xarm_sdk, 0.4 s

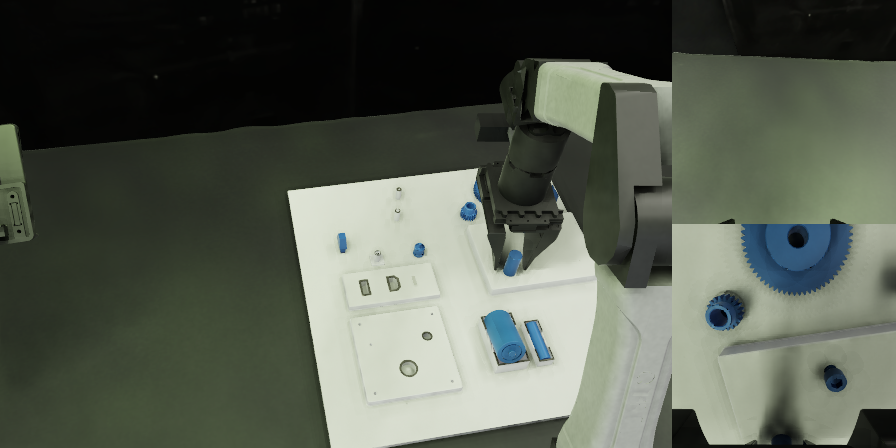R 323 -312 38, 0 0 -100, -19 -98 0, 35. L 332 253 215, 70 1 -72, 1 -100 0, 73. Camera -107 12 714, 61 -14 -78, -20 -98 2
right.set_servo_cartesian([323.0, -311.6, 37.8, -179.9, -0.1, -10.8])
right.set_gripper_position(401)
left.set_servo_cartesian([331.9, 253.1, 215.0, -179.8, -44.2, 0.7])
left.set_gripper_position(839)

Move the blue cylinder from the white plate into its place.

right.set_servo_cartesian([321.1, -311.0, 41.2, -179.9, 0.3, -10.7])
right.set_gripper_position(26)
left.set_servo_cartesian([331.8, 253.1, 214.8, -179.8, -44.1, 0.7])
